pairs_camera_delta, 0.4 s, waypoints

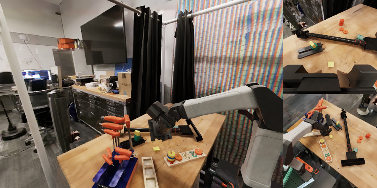R 86 244 597, -15 51 85, 98 -3 19, 53. Camera 470, -2 -97 -24

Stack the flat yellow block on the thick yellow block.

position x=+3 y=+15 z=+6 rotation rx=-0.7 ry=+0.4 rz=-2.5 grip=+1
